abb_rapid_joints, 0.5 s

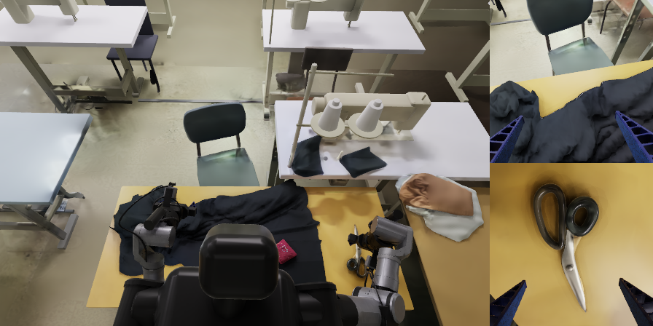R joints -12 -50 -18 -73 -47 89 88, 298 -554 88, 1 -1 -100, 32 95 0, 103. L joints -7 8 8 -136 14 84 93, 436 233 244, 79 -9 -61, -12 -99 0, 103. Camera -83 -34 1297, 56 0 -83, 1 -100 1
T_ROB_R: MoveAbsJ [-12.2,-50.4,-17.7,-73.5,-46.9,88.7,88.4], vmax, fine, tool0;
T_ROB_R: g_MoveTo 103.4;
T_ROB_L: MoveAbsJ [-7.4,8.5,8.3,-136.4,14.1,84.2,92.7], vmax, fine, tool0;
T_ROB_L: g_MoveTo 103.4;

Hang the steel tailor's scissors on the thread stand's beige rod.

T_ROB_R: MoveAbsJ [-12.4,-50.4,-17.7,-72.6,-47.0,89.1,89.2], vmax, fine, tool0;
T_ROB_R: g_MoveTo 99.5;
